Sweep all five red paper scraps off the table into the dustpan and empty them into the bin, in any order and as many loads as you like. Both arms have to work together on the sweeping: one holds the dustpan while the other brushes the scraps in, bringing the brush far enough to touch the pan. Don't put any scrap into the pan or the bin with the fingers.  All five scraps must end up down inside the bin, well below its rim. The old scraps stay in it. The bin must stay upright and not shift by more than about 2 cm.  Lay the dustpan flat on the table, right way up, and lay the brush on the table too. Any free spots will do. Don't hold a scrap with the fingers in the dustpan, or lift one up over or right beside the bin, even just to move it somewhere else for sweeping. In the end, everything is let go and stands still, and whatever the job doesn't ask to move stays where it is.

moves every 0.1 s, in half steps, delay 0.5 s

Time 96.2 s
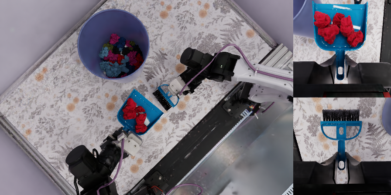C588 R532720267451578462438499578018 L481676228541561568577516439021

R508520497493496507490 L480446557503480490490
R510524497491496507490 L474440577505478489490
R508522495492496505490 L479448565507482491490
R506520495492496505490 L479464565507482493490
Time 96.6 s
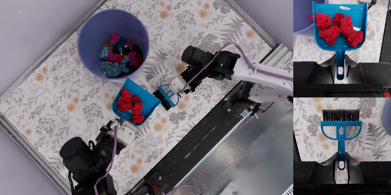C588 R533721267449576460437500578018 L479668236538561570582513445021

R508522495491496507490 L477472565510482497490
R510526497491496507490 L471468584514482500490
R510526495490496503490 L474468573516486502490
R507524493492494505490 L466472578519486510490
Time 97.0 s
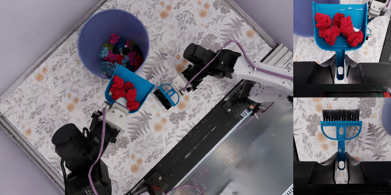C588 R533723268447574458437499578018 L474662247534561572588507453021

R505524493490494505490 L463470583524486517490
R510530497490496505490 L458466597527488525490
R511530495490496501490 L467462582527490523490
R511534493490496501490 L461468583528492531490
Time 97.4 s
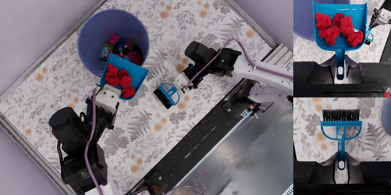C588 R534724269446571456436499577018 L472664254531562572591501459021

R509534493488496501490 L457470581527492541490
R511538493488496501490 L455468581528494549490
R511538493488496499490 L457472583524498556490
R511536491490496501490 L455468571524502558490
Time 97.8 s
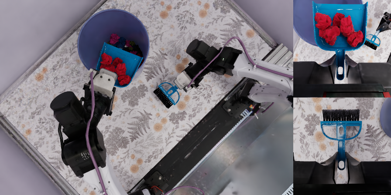C588 R534724270443569454435497576018 L469668263525563573593504465021

R511534491490496501490 L457456563525502560490
R511534491490496499490 L458448553523504560490
R511532491488498499490 L463448550521506560490
R511532489488498499490 L469452546516510559490
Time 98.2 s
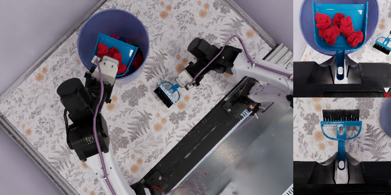C588 R534726271442567453435497576018 L465672272515565574593516468021

R513532489488498499490 L471448543516510559490
R513532489490496499490 L472442539517512561490
R513532489490496497490 L474440537517512561490
R513532489490496497490 L478440535514514559490
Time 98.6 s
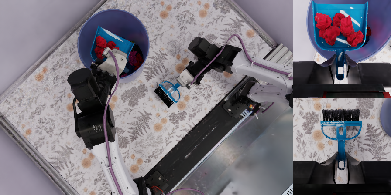C588 R534727272441565452434496575018 L462675277502567574587536466021

R513532487488498497490 L479446530512516557490
R515532486488498497490 L483446526510516557490
R515532486488498497490 L486446524508516555490
R513530487490498497490 L492438521508518555490
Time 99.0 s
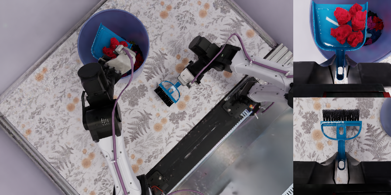C588 R534728272440563451434496575018 L460675280492568573575552460021

R513530487490498497490 L494426521510518555490
R515530486490498497490 L496428519510518553490
R515530486488498497490 L498428516510518553490
R515532486488498497490 L502426514510520551490
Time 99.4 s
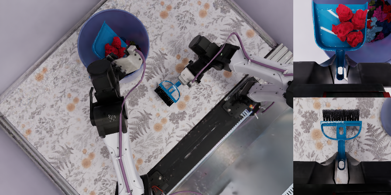C588 R535729273440562450433496575018 L459676282483568571558565451021

R515530486488498497490 L504418514510520551490
R514528484490498497490 L501408510516514538490
R514528484490498497490 L501404510516514536490
R514528484490498497490 L503408508516514536490
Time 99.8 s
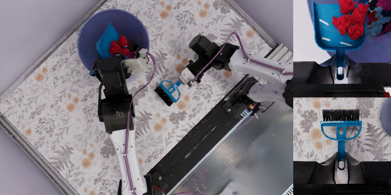C588 R535730273439561449433495574018 L461676283477569569539571442021

R514528484488498497490 L503408506518512532490
R514526484487498495490 L505412506517510528490
R514526484487498495490 L503414506519508524490
R514524482489498495490 L498414504520506520490
